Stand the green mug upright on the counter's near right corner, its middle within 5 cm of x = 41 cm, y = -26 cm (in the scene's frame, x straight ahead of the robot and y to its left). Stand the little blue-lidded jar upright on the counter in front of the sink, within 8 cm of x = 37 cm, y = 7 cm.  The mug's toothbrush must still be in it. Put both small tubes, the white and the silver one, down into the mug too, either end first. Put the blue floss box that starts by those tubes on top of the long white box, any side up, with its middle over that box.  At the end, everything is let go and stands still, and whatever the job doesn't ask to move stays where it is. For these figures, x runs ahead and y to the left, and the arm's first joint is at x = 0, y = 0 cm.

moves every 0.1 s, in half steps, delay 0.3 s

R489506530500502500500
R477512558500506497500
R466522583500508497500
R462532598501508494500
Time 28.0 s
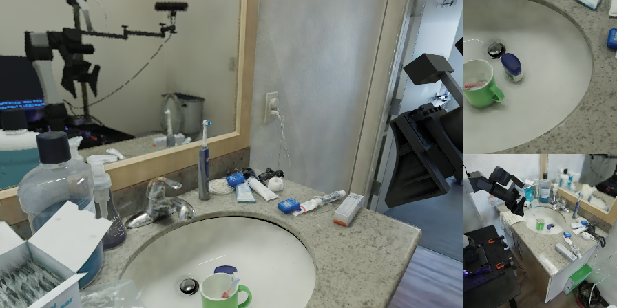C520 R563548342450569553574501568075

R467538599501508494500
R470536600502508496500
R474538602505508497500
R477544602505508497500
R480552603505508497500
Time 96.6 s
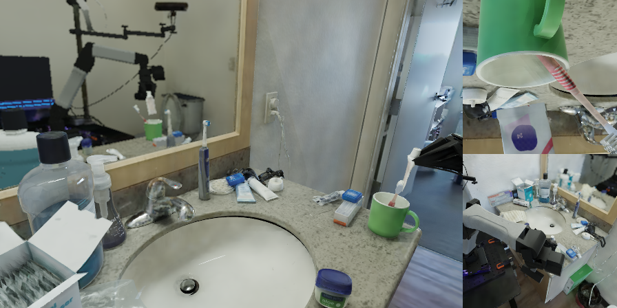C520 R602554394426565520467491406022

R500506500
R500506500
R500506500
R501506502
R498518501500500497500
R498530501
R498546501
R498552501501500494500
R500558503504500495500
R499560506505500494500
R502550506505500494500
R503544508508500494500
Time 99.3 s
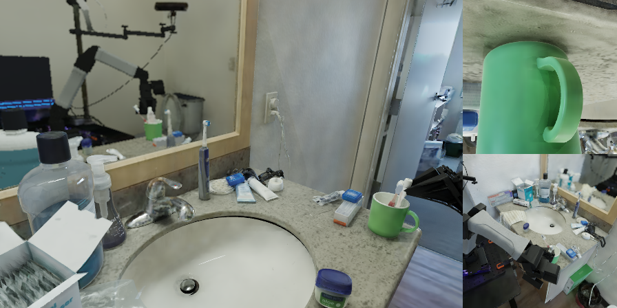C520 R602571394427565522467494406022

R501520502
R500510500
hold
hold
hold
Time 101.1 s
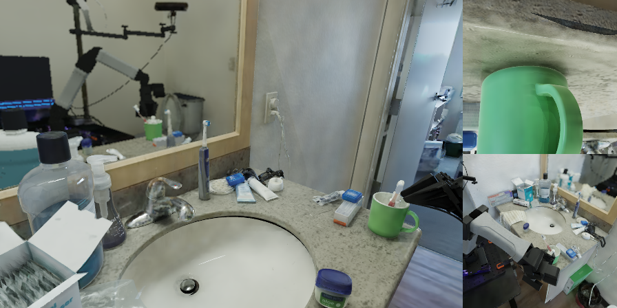C520 R603576394428567520466492406031

R512380486
R511382480497500502500
R504400478499498498524
R501416477504494495524
R486464480508486480513
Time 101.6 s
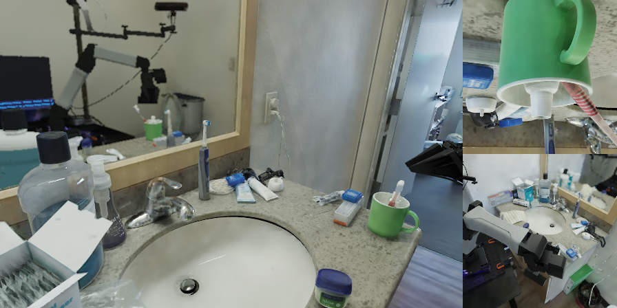C520 R603553397429566523467498406031

R472504485513478464500
R464538494517474451500
R456546497519470444500
R463538507527470441500
R476530517534472441500
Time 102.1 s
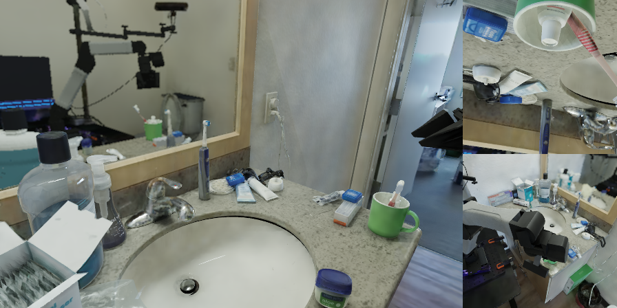C520 R600543395436573524476511404054

R484528526538474439500
R485528530538474439500
R484526536539472438500
R482526540539472438500
R481536546536474437500
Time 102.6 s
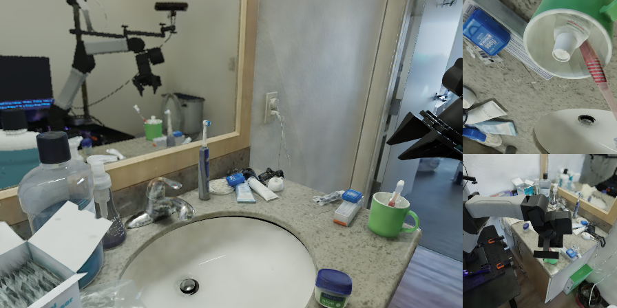C520 R589550395460588527506532406054

R481546550534474437500
R479552554530476435500
R477552558530476435500
R473552556530476435500
R471554552529476433500
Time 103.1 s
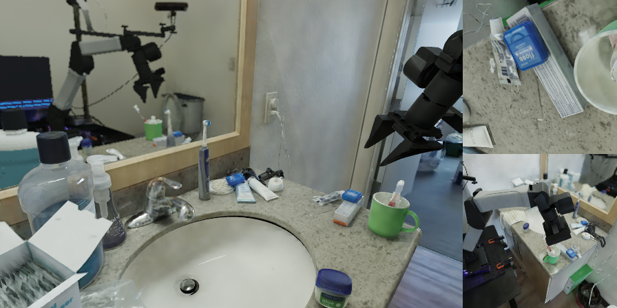C520 R580557400486591539539542418054

R470558551527478432500
R465560552527478432500
R464564545525478431500
R462564539525480431500
R465552534524484437500
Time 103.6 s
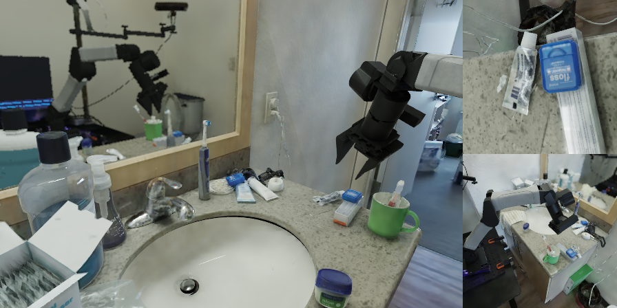C520 R570568405510586550566533432054

R471542528523486442500
R481524526521490453500
R489512523519492462500
R498502521515496472500
R501500522513498481500
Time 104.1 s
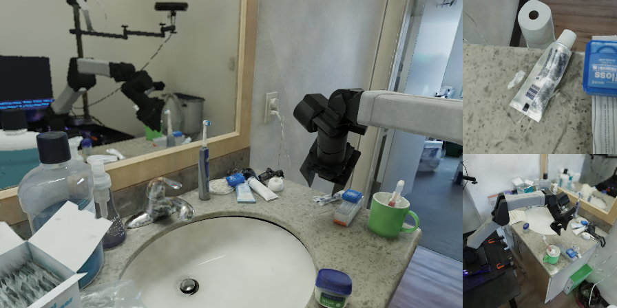C520 R559582407531573561584510446054

R503500518509500489500
R505502514506502491500
R504504509504502495500
R503506508
R502508503
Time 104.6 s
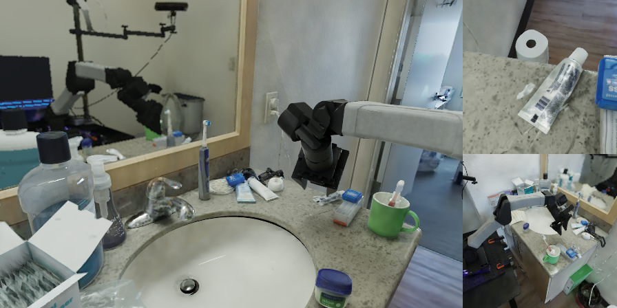C520 R558582409536565567586505449054

R502508503
R502508503
R501506502
hold
hold
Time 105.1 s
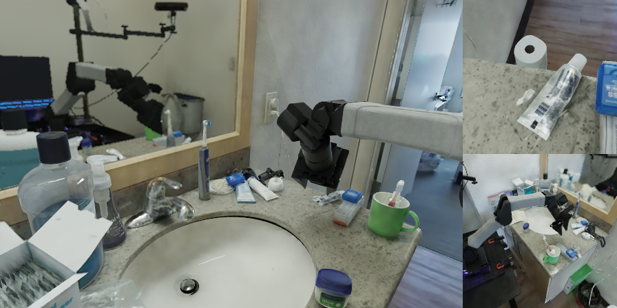C520 R559582410538564567585504448054

hold
R509492537517504493500
R519486572532508487500
R533478594545516480500
R543472602551520479500
R553474595550526477500
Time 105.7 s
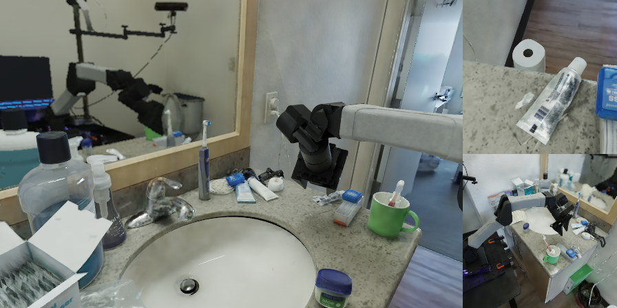C520 R559582413540559570585504448054

R562480588548530478500
R563518568535530477500
R557550550523528477500
R544558530513520481500
R532552517507514485500
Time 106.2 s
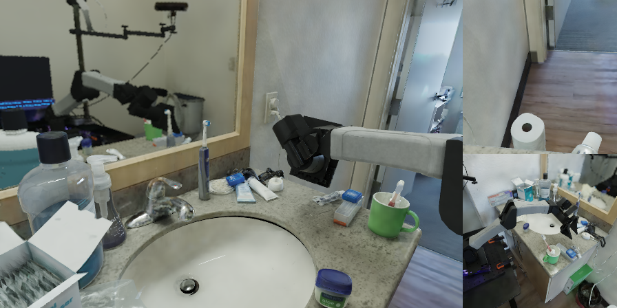C520 R566583429556532577579507440054

R521526509504510492500
R517512507505506497500
R513506505
R514506502
R514500502
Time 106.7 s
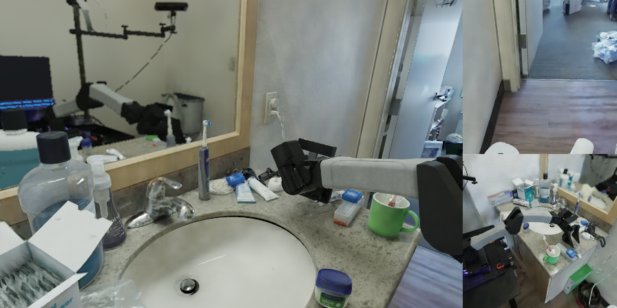C520 R570595432564523573575501434054

R512496504
R512490504
R512490504
R512490504
R512490504
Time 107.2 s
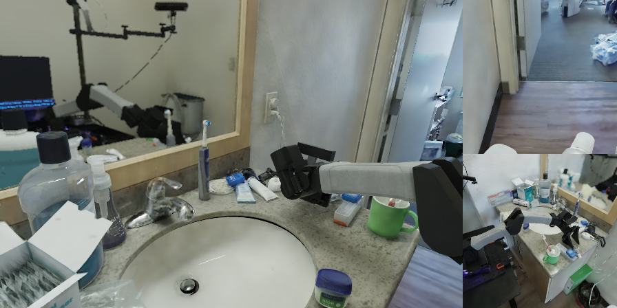C520 R570596432565522573575501433054

R511490502
R508492501
R506492501
R500488500
R497488500
R497486500
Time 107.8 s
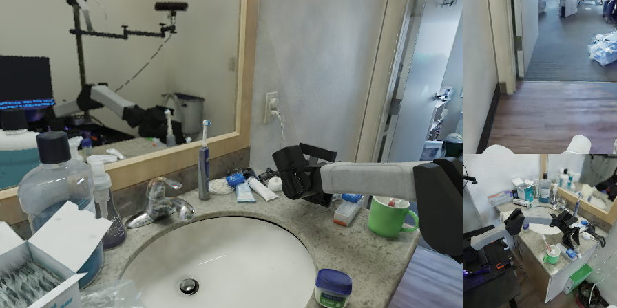C520 R572597432566522572574500433054

R497486500
R496484501
R497484502
R497488502
R498492501
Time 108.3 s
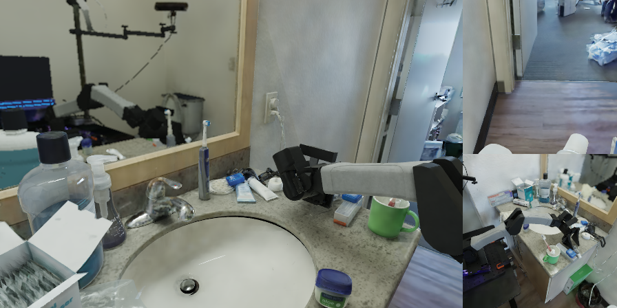C520 R572597432566522572574500433054

R498496501
hold
hold
hold
R500508500497500500500
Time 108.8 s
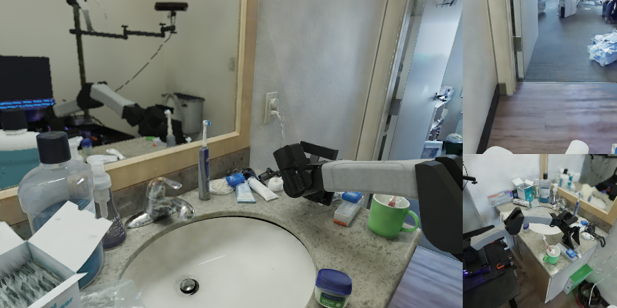C520 R572595432566522572574501433054

R502514499
R500514497
R502526496495500496500
R503532493492500496500
R504536495492500496500
R504540495492500496500
R504546492491500494500
R503548493491500494500
R503548493491500494500
R505548494491500494500
R505546494491500494500
R505548494491500494500
R504546492491500494500
R503544493491500494500
R504534495492500496500
R502518496
R500506497
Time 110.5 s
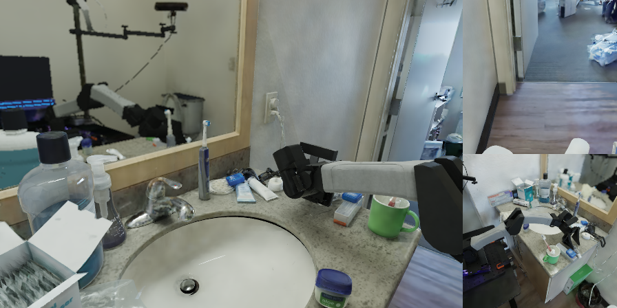C520 R572598432566523572574500433054

R499506498
R499506498
R499506498
R499506498
R499506498
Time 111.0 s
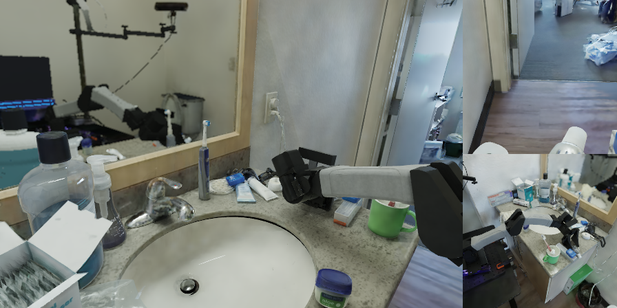C520 R573599432567522571573498432054

R499506498
R499506498
R500506500
R499506498
R499502498498500501495
R499498498498500501495
R500498500499500498490
R500498500500500500492
R500498503502500499495
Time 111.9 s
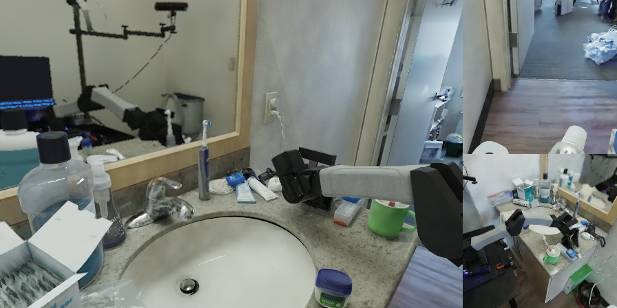C520 R573599432566523571574498432046

hold
hold
hold
hold
hold
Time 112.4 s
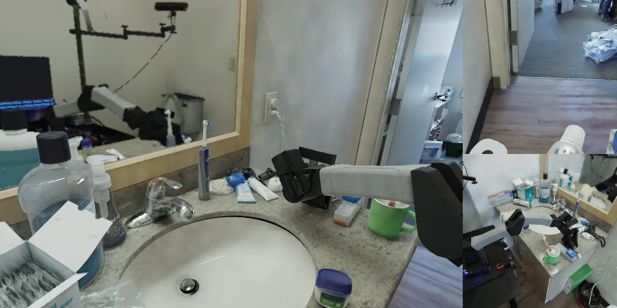C520 R573599431566524571574497432040

R501498502503500500495
R501498502503500500495
R500498500501500502495
hold
hold
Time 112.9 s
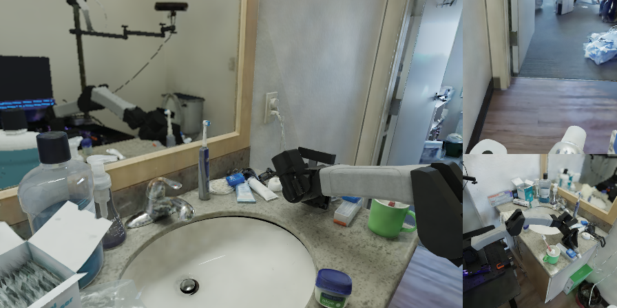C520 R573599432567522571573497432036

hold
R499498498498500501495
R500498497498500501505
hold
hold
hold
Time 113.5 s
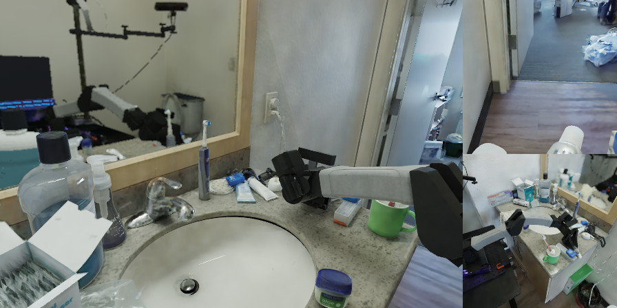C520 R573599432567522571573498432035

hold
hold
hold
hold
hold
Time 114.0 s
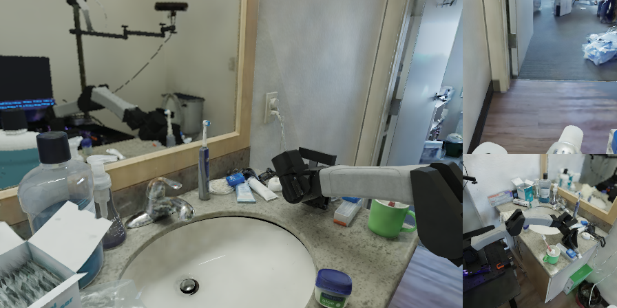C520 R573599432567523571573498432034

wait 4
R496490505504500502500
R493480510509500506500
R485472513513498508500
R479462515517498510500
R466450512520496511505
R457440508522496514500
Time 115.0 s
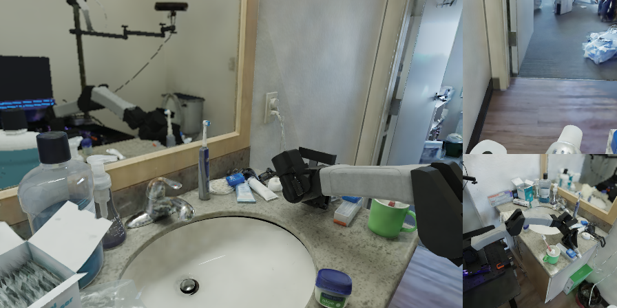C520 R573599431566523571573497432034

R446428504523494515500
R436420499525492514505
R444426501525494514505
R462430505524498513500
R484430512524504513505
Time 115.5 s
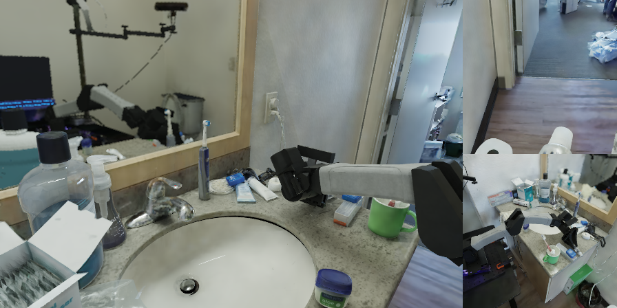C520 R569598431563524574576499435026

R494434516524506513505
R500500500500500500500
R500500500500500500493
R500498500500500500495
R501494502503502500495
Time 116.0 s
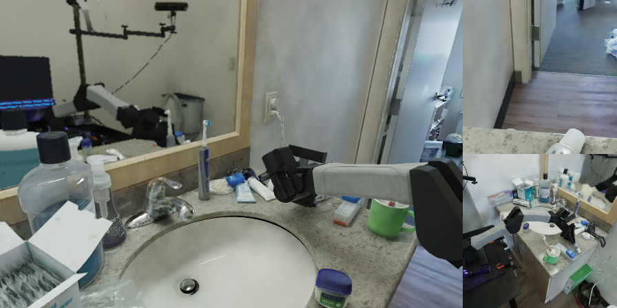C520 R563598429559526576579499439014

R501496502
R501496502
R500494503
R501494504
R501494504
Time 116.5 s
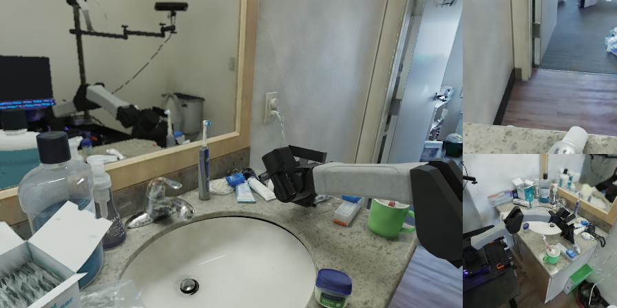C520 R563598429559526576579498439000

R501496504
R500496503
R500498503
R500498503
R499486506507502503500
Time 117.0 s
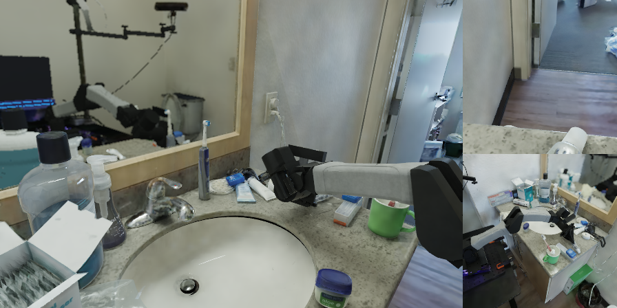C520 R563598429559526576579498439000

R499476506508502504500
R500476507507502507540
R503476510507500507540
R504476509507500507540
R504478509505500507540
R505480507503500505525
R501476504503500505512
R501476504
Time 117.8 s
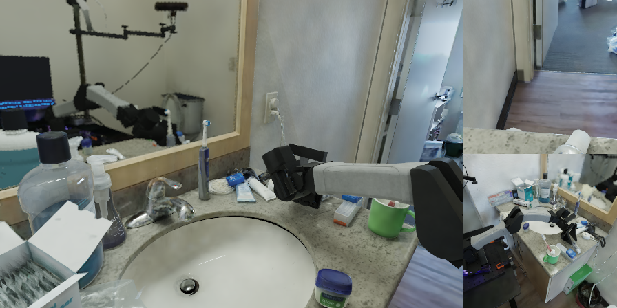C520 R563597430559526576579500439062

R500476503
R500478503
R500478503
R501480502
R501484502
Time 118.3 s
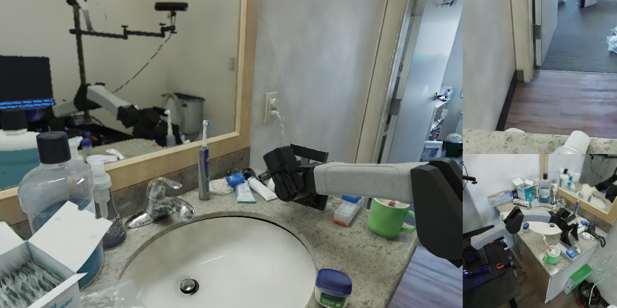C520 R563597430559526576579501439073

R502492499
hold
R500508497
R500512497
R500510497
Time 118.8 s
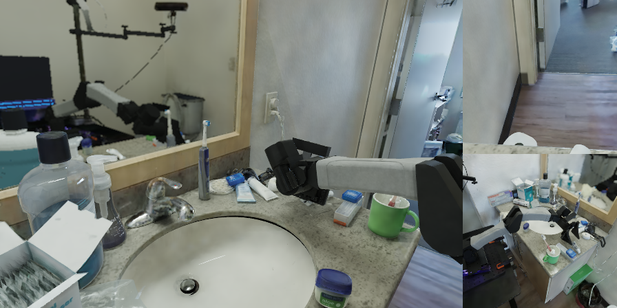C520 R563593431558526577579504439073

R500510497
R500510497
R500510497
R500510497
R502508499
R500508500
R500506500
R500506500
R504516499495500496500
R509526499491500494500
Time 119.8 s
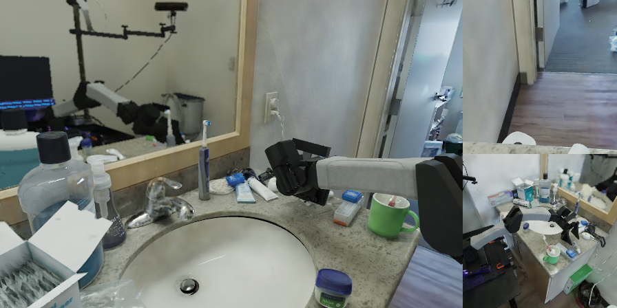C520 R563594430558526577579503439073

R509534499491500494500
R507540500492500496500
R506546501492500496500
R504550499491500494500
R504548499492500496500
R504542499494500495500
R506532498496500498495
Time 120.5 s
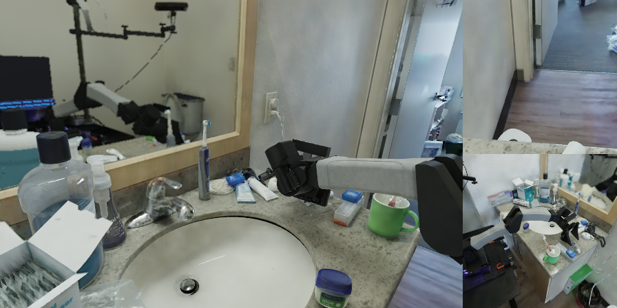C520 R564596430559527576579499439073

R506530498498502497495
R509530496498504497492
R512518496500506497500
R513518494500508497495
R517518490501510494496
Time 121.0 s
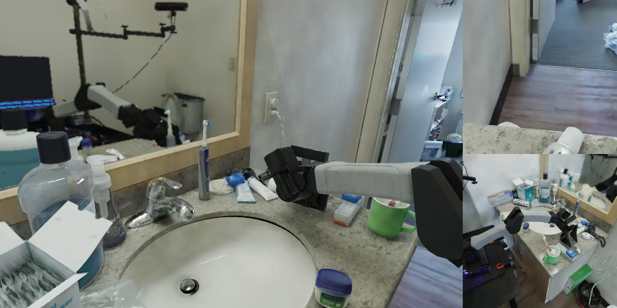C520 R565599429559528575579497439066

R519518489501510494490
R517516490501510494500
R517518490501510494495
R516516491501508494492
R513514494501508494500
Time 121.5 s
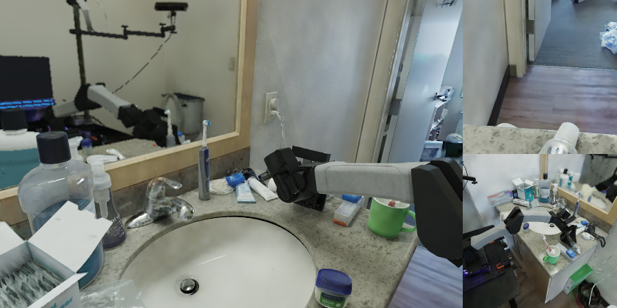C520 R566599428561528574577499436050

R511514495501506494500
R509514496499506496500
R508514497499504496500
R506514498
R506514498
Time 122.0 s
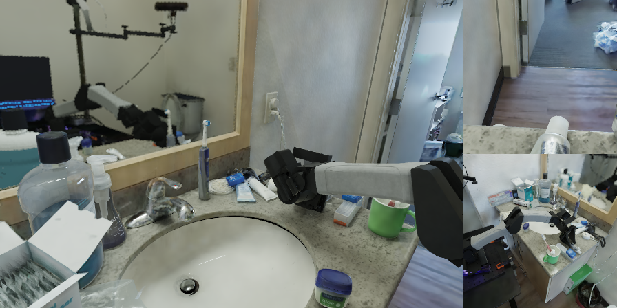C520 R567599427563527573576498435045

R504514499
R502510499
R503508500
R502508499
R500508500
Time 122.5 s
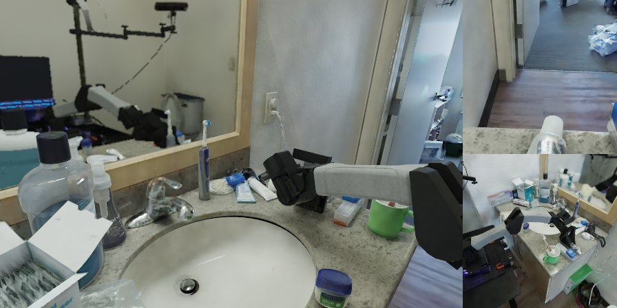C520 R567600427564526572575498434045

R500508500
R500508500
R502508499
R502508499
R502508499
R502508499
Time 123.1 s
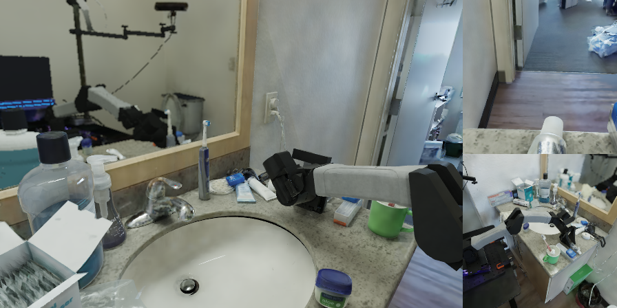C520 R567600427565525572575498433045

R502508499
R506506501
R512508504497500500500
R515508504
R515508504
R515510504494500499500
R515510504493500500500
R515510504493500500500
R515510504493500500500
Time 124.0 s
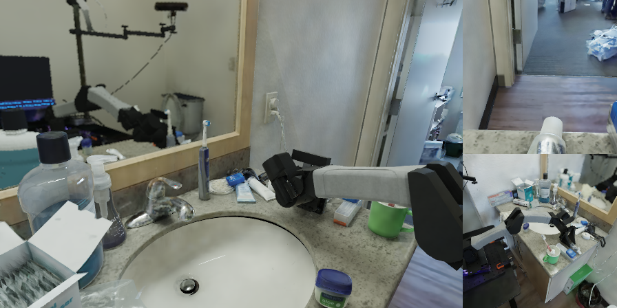C520 R567600427565524572574499433045

R515510504
R515510504
R514510502
R513508501
R512508499
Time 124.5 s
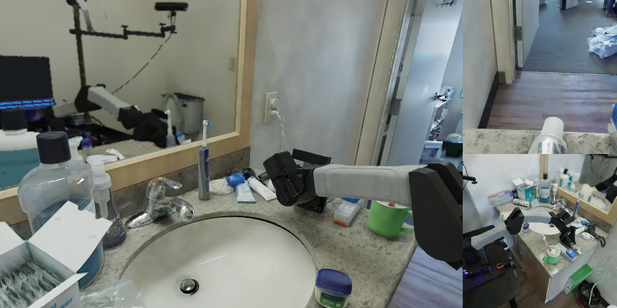C520 R568600428565525572575498434045

R512510499
R512510499
R512510499
R510510500
R510510500
R510508500
R510508500
R510508500
R509508499499502498495
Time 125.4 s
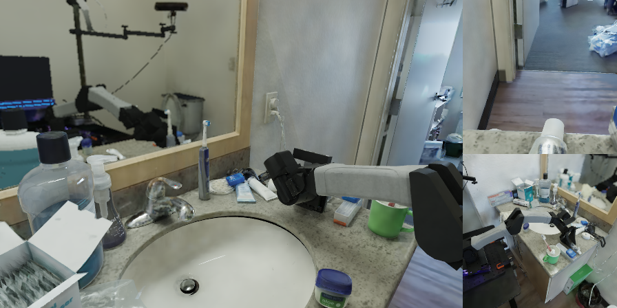C520 R568600428564526572575498434045

R506508498499502498495
R506508498498502497494
R507508495
R505508497
R505508494
R505508494
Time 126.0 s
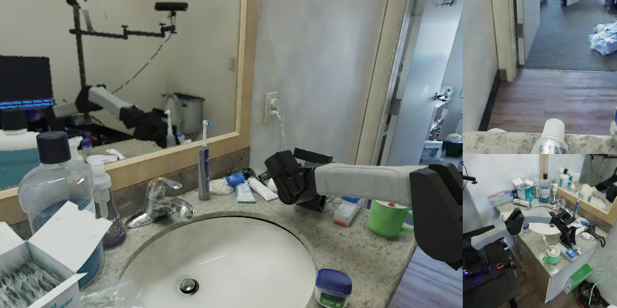C520 R568600429564526572575499434036

R505508494
R505508494
R505508494
R505508494
R505508494
R505508494
R505508494498502497495
R505508494498502497495
R505508494498502497492
R505508494497502495493
R505508494497502495495
R505508494497502495495
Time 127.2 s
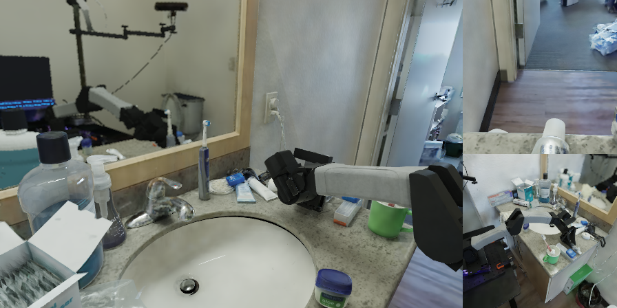C520 R568600429564526572575500433033

R505508494498502497505
R505508494
R505508494
R505508494
R505508494
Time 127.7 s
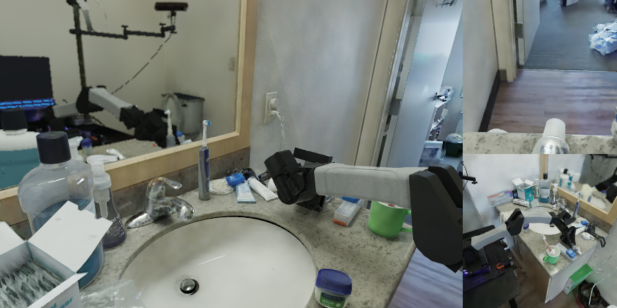C520 R568600429564526572575499433033

R505508494
R505508494
R505508494
R505508494
R505508494
R505508494
R505508494
R505508494
R505508494
R505508494
R505508494
R505508494
R505508494
R508480497503504493500
R510452500510506490500
R503420500515506494500
R493388500522506497500
R480356499525500507500
R466326497530496518500
R461312501533490536500
R459302507535486553500
R466310507533484567500
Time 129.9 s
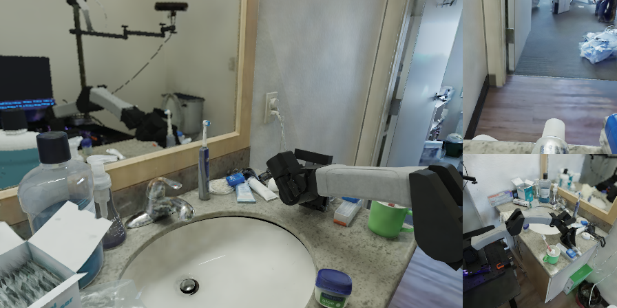C520 R572599428567524570573493432033

R472324505528484574500
R474346494523484577500
R468360483518484578500
R461368469516484577500
R453364462517486579500
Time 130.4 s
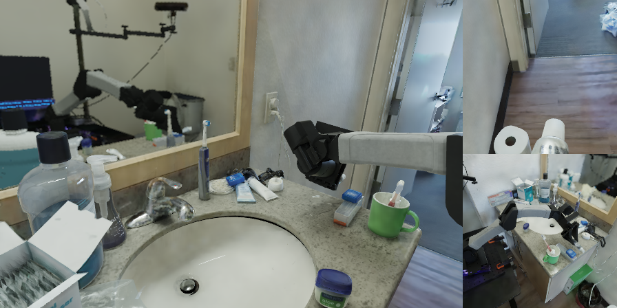C520 R576582428555542573574517435032

R452358450516490582500
R453354445515492583500
R455350436515496583500
R457352432512498582500
R457356422509500582500
